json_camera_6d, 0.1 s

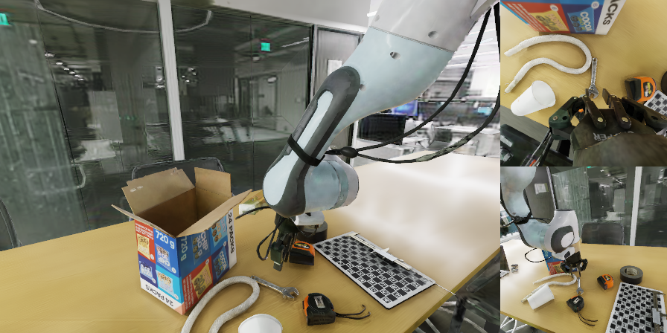R 81 250 639, -13 92 36, 50 -25 83, 38. Camera 526, -2 -96 -29
{"arm": {"position": [0.081, 0.250, 0.639], "rotation": [-0.853, -0.290, 0.434, 0.505, -0.250, 0.826], "gripper": 0.038}}

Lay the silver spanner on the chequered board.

{"arm": {"position": [0.076, 0.260, 0.651], "rotation": [-0.833, -0.298, 0.466, 0.540, -0.254, 0.803], "gripper": 0.038}}
